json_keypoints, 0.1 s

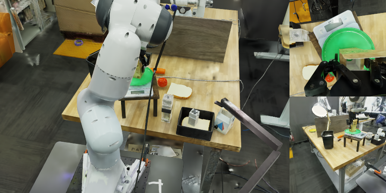R 520 -7 219, -21 4 -98, 20 98 0, 68. Camera -565 -254 1017, 74 14 -66, 19 -98 0
{"arm": {"points": [545.7, -12.3, 336.2, 511.3, -50.8, 219.2, 528.8, 35.9, 218.9]}}

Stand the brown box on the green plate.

{"arm": {"points": [545.3, -13.5, 340.8, 510.3, -59.2, 223.4, 530.8, 42.4, 223.5]}}
